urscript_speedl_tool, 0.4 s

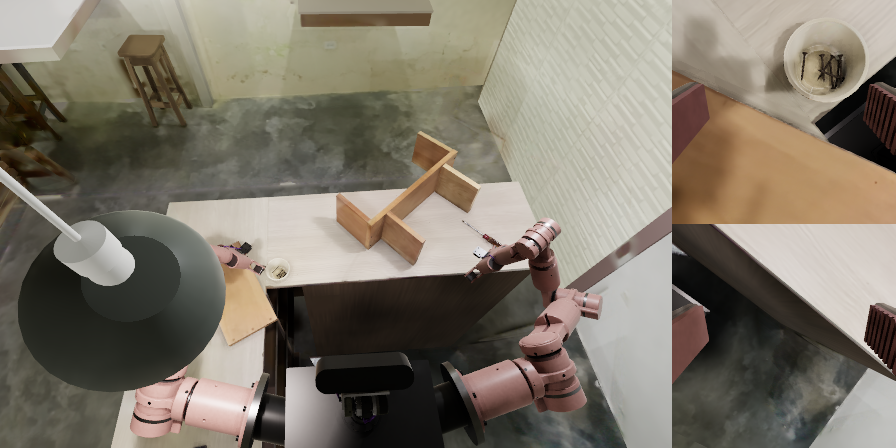R 455 1101 539, -3 95 32, 73 -20 65, 81. L -292 1113 569, 22 90 37, 82 3 -58, 81. Camera 1260, -1 84 54, 100 1 0

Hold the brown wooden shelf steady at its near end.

speedl(in_tool([0.000, 0.000, 0.000, 0.00, 0.00, 0.00]), a=5) # right
rq_move(1) # right
speedl(in_tool([0.353, 0.211, 0.101, -0.21, 0.64, -0.04]), a=5) # left
rq_move(0) # left
